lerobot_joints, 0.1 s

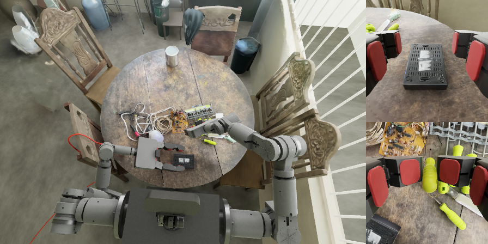R joints 26 98 112 72 -25 21 5, 540 -73 81, 37 21 -91, 49 -87 -1, 2. L joints -88 -98 103 -123 -54 95 56, 321 -9 91, 3 -91 -41, -100 -2 -3, 106. Camera 28 -24 1317, 40 2 -91, 8 -100 1
{"right_j1.pos": 25.5, "right_j2.pos": 98.5, "right_j3.pos": 111.6, "right_j4.pos": 71.9, "right_j5.pos": -24.5, "right_j6.pos": 21.5, "right_j7.pos": 4.8, "right_grip.pos": 2, "left_j1.pos": -87.5, "left_j2.pos": -98.4, "left_j3.pos": 103.0, "left_j4.pos": -123.2, "left_j5.pos": -54.2, "left_j6.pos": 94.9, "left_j7.pos": 56.2, "left_grip.pos": 100}

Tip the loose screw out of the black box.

{"right_j1.pos": 25.3, "right_j2.pos": 98.6, "right_j3.pos": 111.6, "right_j4.pos": 71.5, "right_j5.pos": -24.6, "right_j6.pos": 22.1, "right_j7.pos": 4.6, "right_grip.pos": 0, "left_j1.pos": -87.5, "left_j2.pos": -98.4, "left_j3.pos": 103.0, "left_j4.pos": -123.2, "left_j5.pos": -54.2, "left_j6.pos": 94.9, "left_j7.pos": 56.2, "left_grip.pos": 100}
